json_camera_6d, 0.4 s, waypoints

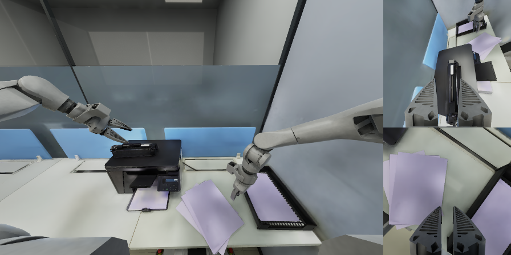R 252 396 619, -3 85 53, 82 -28 50, 37. L -358 44 597, 49 50 72, 10 79 -61, 73. Base. Camera 714, 0 -89 -46
{"right": {"position": [0.252, 0.396, 0.619], "rotation": [-0.572, -0.452, 0.685, 0.820, -0.282, 0.499], "gripper": 0.037}, "left": {"position": [-0.358, 0.044, 0.597], "rotation": [0.869, -0.367, -0.333, 0.098, 0.786, -0.610], "gripper": 0.073}, "base": [0.000, 0.000, 0.000]}

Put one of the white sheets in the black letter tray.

{"right": {"position": [0.225, 0.405, 0.614], "rotation": [-0.622, -0.431, 0.654, 0.782, -0.292, 0.551], "gripper": 0.038}, "left": {"position": [-0.358, 0.044, 0.597], "rotation": [0.869, -0.366, -0.332, 0.098, 0.786, -0.611], "gripper": 0.073}, "base": [0.000, 0.000, 0.000]}
